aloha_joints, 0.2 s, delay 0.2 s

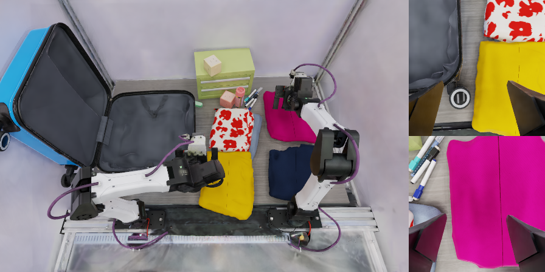R joints -3 102 74 -14 0 3, 477 -328 125, 74 -4 -68, -9 -100 -4, 88. L joints -75 78 63 -51 -50 -63, 179 57 180, 81 -6 -58, -3 -100 5, 88. Camera -154 9 951, 50 3 -87, 0 -100 -4
[-1.312, 1.353, 1.098, -0.890, -0.880, -1.107, 1.00, -0.060, 1.781, 1.296, -0.253, 0.005, 0.055, 1.00]

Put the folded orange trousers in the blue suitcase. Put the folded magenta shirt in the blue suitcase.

[-1.375, 1.577, 1.290, -0.960, -0.842, -1.198, 1.00, -0.046, 1.849, 1.401, -0.304, 0.012, 0.008, 1.00]
